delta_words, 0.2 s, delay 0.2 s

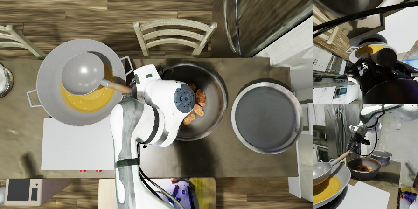R -119 722 127, -53 82 20, -38 -2 -92, 31. Camera 1011, -1 99 10, 100 1 0

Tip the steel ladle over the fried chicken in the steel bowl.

R right 1 up 63 near 29 tipaway 5 cw 23 tipleft 3 close 31
